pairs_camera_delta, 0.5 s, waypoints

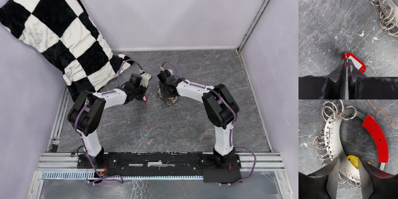R 102 -27 1076, -8 -4 100, 98 -17 8, 32. L -38 -29 1075, 40 -15 91, 84 47 -29, 2. Camera 956, -3 -48 -88

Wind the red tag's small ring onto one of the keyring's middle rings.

R: position x=-3 y=-21 z=-18 rotation rx=+5.2 ry=-1.1 rz=-1.8 grip=-1 | L: position x=+2 y=+0 z=-1 rotation rx=+0.1 ry=+0.3 rz=+0.0 grip=-2
